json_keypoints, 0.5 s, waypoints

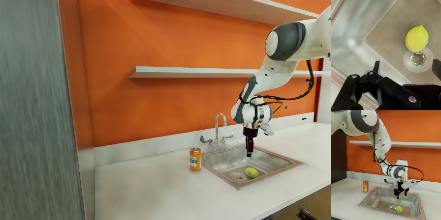R 594 -336 128, 12 -6 -99, -69 71 -12, 86. Camera -45 454 522, 91 -39 -13, -40 -92 -4
{"arm": {"points": [580.2, -329.2, 247.3, 631.1, -373.9, 134.9, 557.4, -298.5, 121.7]}}

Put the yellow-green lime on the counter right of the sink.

{"arm": {"points": [539.2, -315.3, 209.2, 583.4, -362.5, 95.0, 516.0, -281.3, 84.6]}}
